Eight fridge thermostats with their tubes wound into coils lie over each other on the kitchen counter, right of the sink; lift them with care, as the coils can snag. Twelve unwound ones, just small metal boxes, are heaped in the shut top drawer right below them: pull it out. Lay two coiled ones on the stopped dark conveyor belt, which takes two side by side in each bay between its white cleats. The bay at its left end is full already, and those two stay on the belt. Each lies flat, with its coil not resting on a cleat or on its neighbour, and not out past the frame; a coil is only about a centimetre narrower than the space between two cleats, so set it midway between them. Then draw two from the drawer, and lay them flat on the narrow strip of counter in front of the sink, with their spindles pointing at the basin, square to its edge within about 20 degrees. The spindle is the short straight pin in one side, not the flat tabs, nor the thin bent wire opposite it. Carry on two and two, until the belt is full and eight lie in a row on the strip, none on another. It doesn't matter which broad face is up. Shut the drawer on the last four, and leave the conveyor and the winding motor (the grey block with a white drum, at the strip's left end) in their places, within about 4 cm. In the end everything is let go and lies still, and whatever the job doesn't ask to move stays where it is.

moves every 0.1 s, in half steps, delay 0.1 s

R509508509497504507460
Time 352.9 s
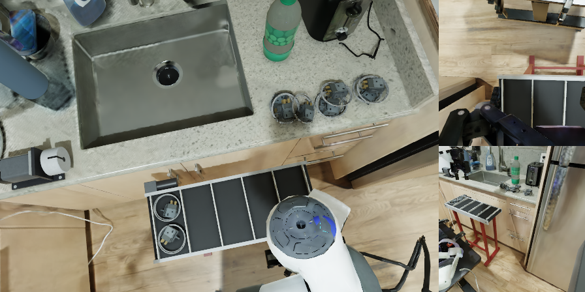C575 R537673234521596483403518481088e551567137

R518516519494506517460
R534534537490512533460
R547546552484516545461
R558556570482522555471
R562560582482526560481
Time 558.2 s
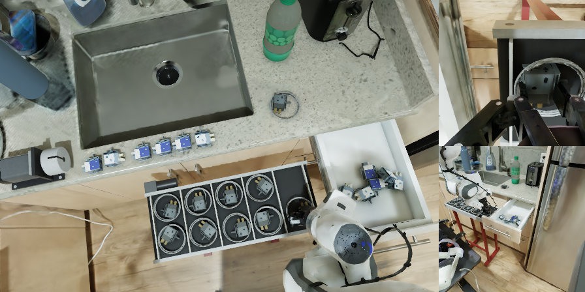C575 R552742261497598522402502480035e559586193

R499514488
R500510491497500501516
R501508494497500501516
R501508494497502501516
R501508494497502501510
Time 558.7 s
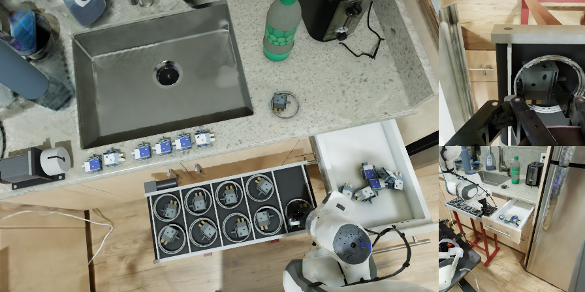C575 R552743260497598521402501480051e559586193

R501484492
R500462489
R496418500
R492378507496504500500
R485346537492510499500
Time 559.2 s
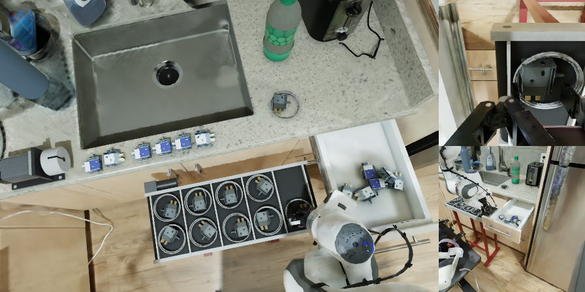C575 R551738261496598521402500480051e560583189

R479330561490516498500
R470328581488520497500
R459334591487522499500
R452348601487524501500
R446360610486526502500
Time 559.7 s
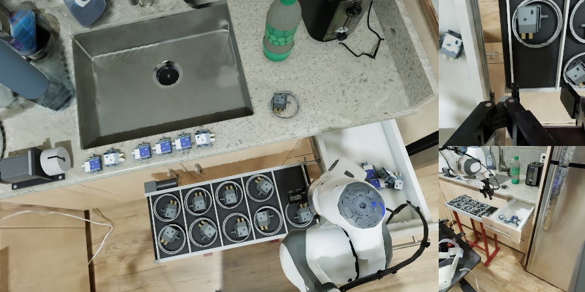C575 R549708276501599516401503489051e558575176

R440378624485526504500
R434392637485526504500
R431418653483524503500
R429440668483524503500
R434464676484524502500
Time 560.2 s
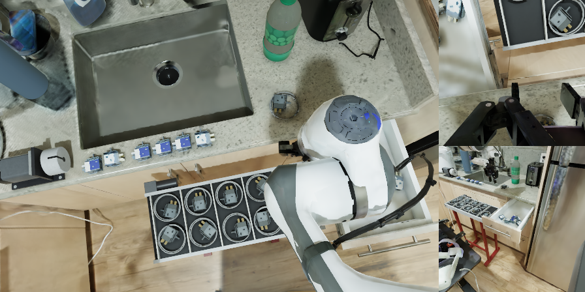C575 R541686296503599510400503501051e556578180

R441482682485522500500
R447496667485520500500
R449496657489518500500
R457480641498514499500
R465454631506512501500
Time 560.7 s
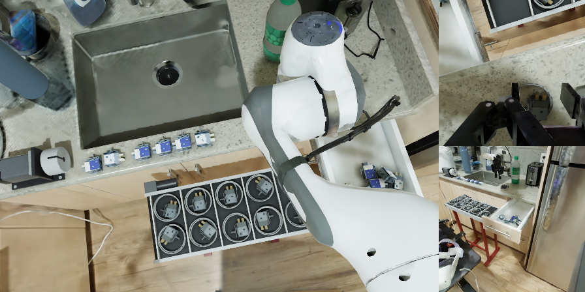C575 R534688317505600496401505510051e553596203

R474436602511510500500
R477450560506508501500
R478480530
R476498514
R477504507
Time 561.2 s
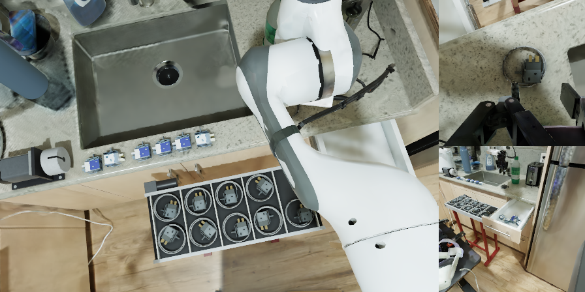C575 R533681331505600500401504515051e549610212

R479504504
R480500504
R487494505
R497492503
R502494501
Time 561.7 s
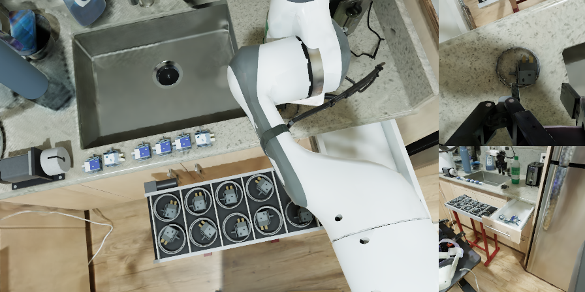C575 R530682332505600499401505516051e547613213

R504496500
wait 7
R499502497
R497502497
R497502497
R497502497
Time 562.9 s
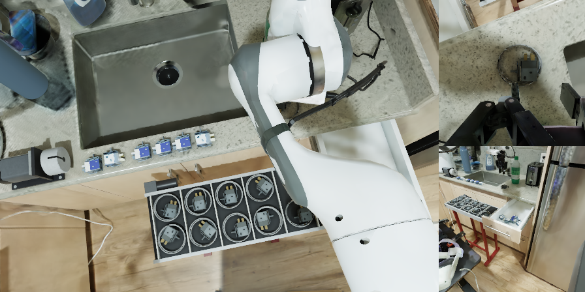C575 R530681332506600500401506516051e547613214

R497500497
R496498498
R496498498
hold
hold
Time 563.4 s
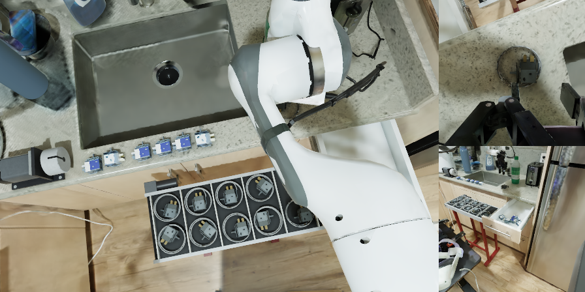C575 R530682332505600499401505516051e548613214

hold
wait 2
R503500503504498502506
R507502508505498502506
R514518513509496504505
R519530515513494506500
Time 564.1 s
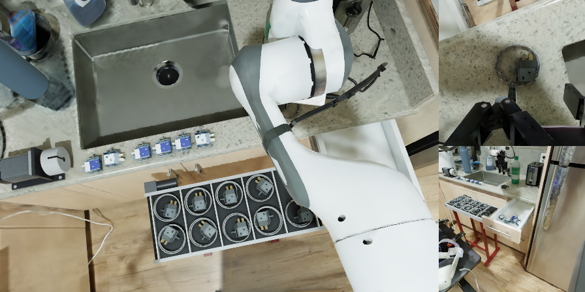C575 R530682333504600502401504516058e549612213

R517554512511496505500
R513570506505496504500
R505584502
R500594504
R496596509
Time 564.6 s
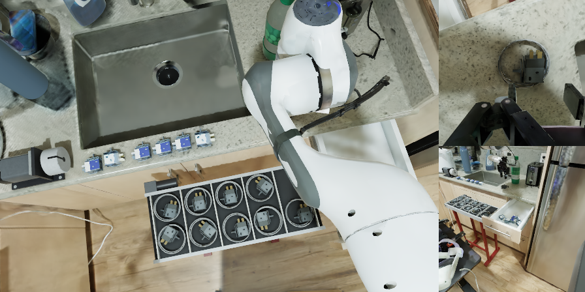C575 R533694334501600505401500514058e552611213

R496598514
R499584517
R503570519
R503548517
R505530518
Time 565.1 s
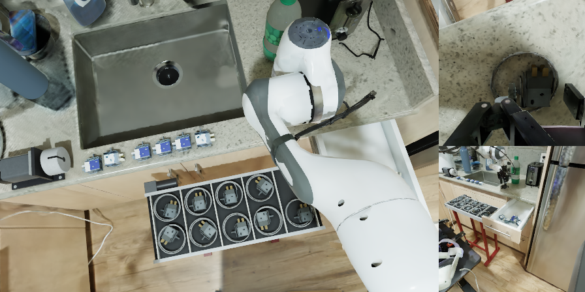C575 R532708334500600505401499514058e552615215

R506516516
R506510516
R506508516
R504508515
R504508515
R504510515
R502508514
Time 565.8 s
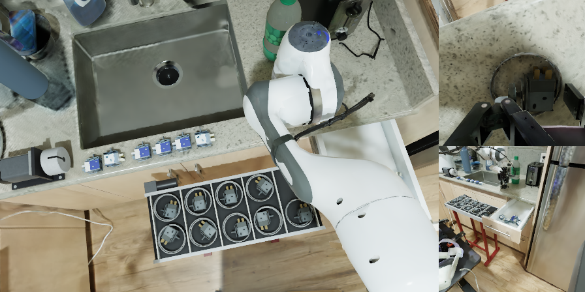C575 R533709335500600505401499514058e552616215

R501506512
R500502509
R500500504
hold
hold
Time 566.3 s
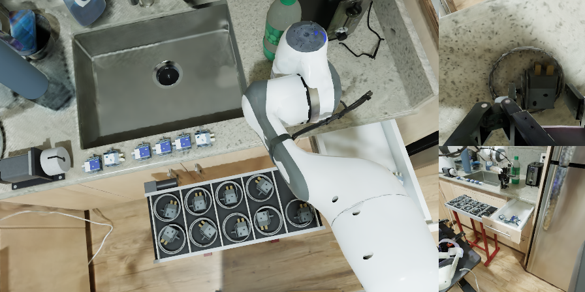C575 R533710336501600506401500513058e551618216

R503498497
R502498496
R502500496
R500500496
R500500496
R500500496
R500500496
R500500496
R500500496
R500498496
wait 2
R501498498500502500460
R501498498500502500460
R501498498500500500460
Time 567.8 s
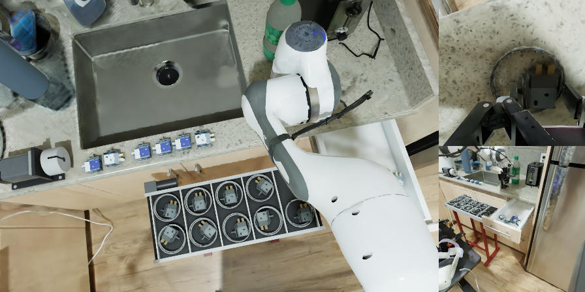C575 R533710336501600506401500514045e551618216

R503500497500500500460
R503504497500500500465
R503502497500500500465
R502488496500500500465
R502474496
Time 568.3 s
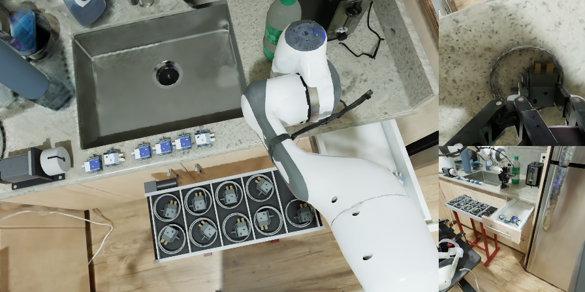C575 R533710336501600506401500514036e551617216

R503456493
R503438488
R506422463500498500490
R508414438500496500490
R513422392500490500490
R517432354501484503490
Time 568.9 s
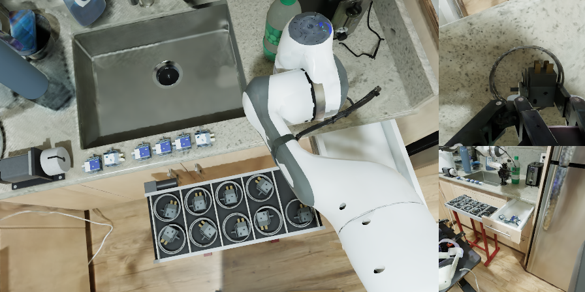C575 R534699332503600506401502513036e553608210

R520450323503478503490
R524466300503474503490
R522514299503472503490
R519560307503470503490
R511608347503470503490
